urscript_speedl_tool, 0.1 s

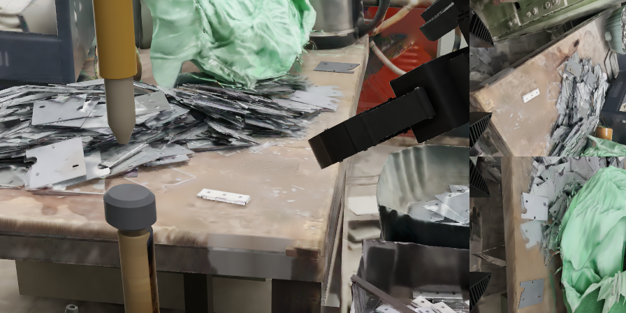R 270 285 1169, -73 66 18, 24 0 97, 82. L 89 265 670, -62 56 54, 67 4 74, 76. Camera 387, -1 38 93, 100 2 0

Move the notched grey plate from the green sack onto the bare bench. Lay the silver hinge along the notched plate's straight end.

speedl(in_tool([0.032, 0.037, 0.024, 0.00, 0.00, 0.00]), a=5) # right
rq_move(31) # right
speedl(in_tool([0.005, -0.021, 0.020, -0.09, -0.04, 0.09]), a=5) # left
rq_move(49) # left
